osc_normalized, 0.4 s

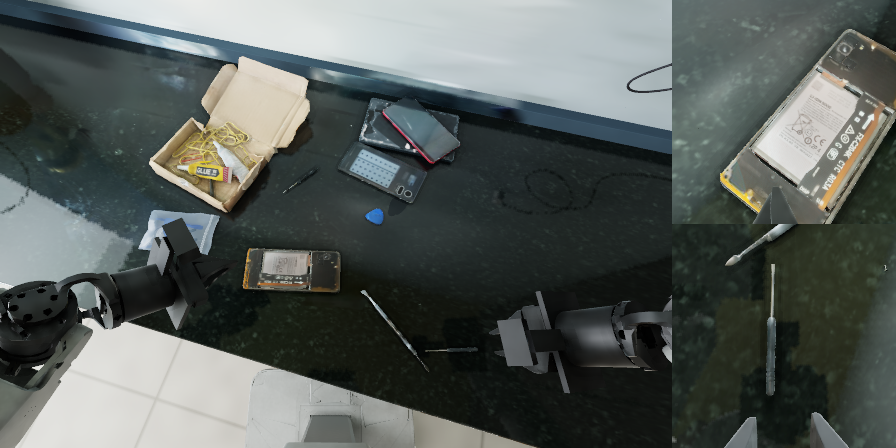R 254 -239 75, -3 42 -91, 100 7 0, 22. L 354 143 73, 44 -65 -62, -81 -58 3, 0. Camera 240 -15 524, 38 0 -93, 2 -100 0

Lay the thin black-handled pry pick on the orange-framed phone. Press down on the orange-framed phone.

[0.003, 0.004, -0.013, 0.000, 0.000, 0.000, 0.51, -0.004, -0.001, -0.010, 0.000, 0.000, 0.000, 1.00]
